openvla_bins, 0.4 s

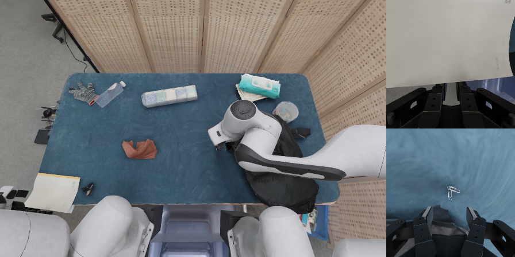R 145 65 802, 0 37 93, -40 -85 34, 52. L -640 370 756, 30 45 84, 95 -6 -31, 16. Camera 851, 0 -36 -93

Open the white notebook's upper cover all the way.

128 128 128 128 128 128 157 129 107 116 139 129 127 48
